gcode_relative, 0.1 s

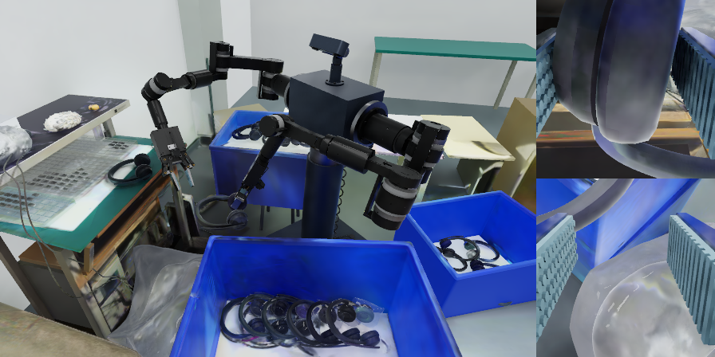R 580 -90 128, 2 68 -73, 100 5 7, 42. L 431 9 55, 37 -30 -88, 70 71 5, 47. Camera 852 823 775, -47 -68 -56, -83 56 0

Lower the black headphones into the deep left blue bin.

T1 G91 G1 X0.0 Y0.0 Z0.0 A0.0 B0.0 C0.0 S44.3
T2 G91 G1 X1.4 Y29.4 Z0.9 A0.2 B0.4 C-0.7 S27.6
